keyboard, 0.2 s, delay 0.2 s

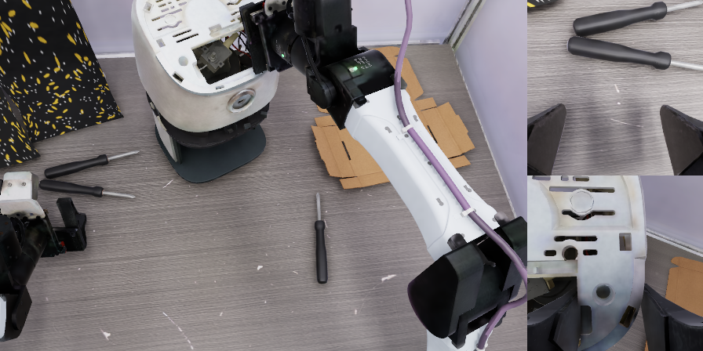R 41 568 548, -40 40 82, 88 -9 47, 47. L -312 826 351, 2 43 90, 99 -11 3, 90. Camera 866, 6 88 47, 100 -7 0

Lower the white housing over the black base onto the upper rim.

R> x41
